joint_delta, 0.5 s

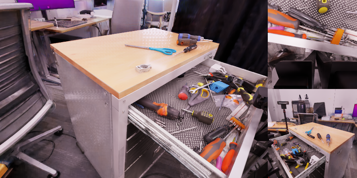R joints 68 79 37 -39 12 53, 117 195 -79, 25 5 -97, 24 -97 1, 0. Camera 170 590 200, 60 -57 -57, -66 -75 6

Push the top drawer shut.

R353537500643517323500
